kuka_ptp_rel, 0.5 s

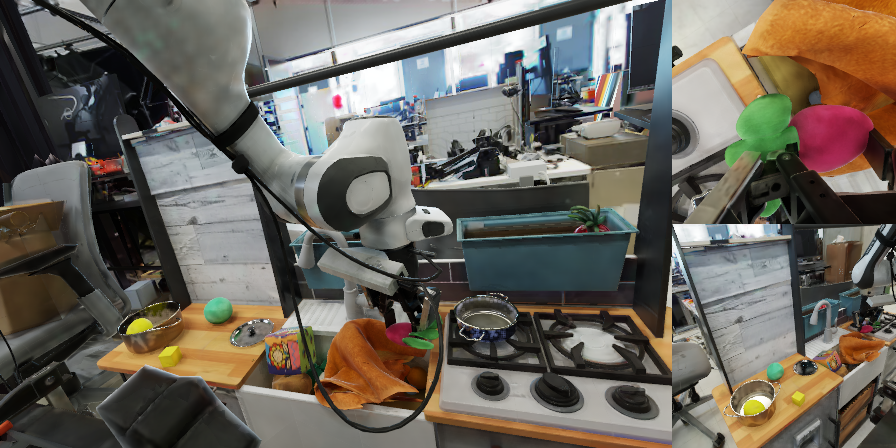R joints -17 61 -6 -87 10 149 -3, 637 -251 60, 2 0 -100, 41 91 1, 53. Camera 184 -382 411, 86 41 -30, 37 -91 -19

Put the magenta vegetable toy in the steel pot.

PTP_REL {A1 0.06, A2 0.18, A3 -0.10, A4 0.27, A5 0.23, A6 -0.15, A7 -0.15}
GRIP(13.0)
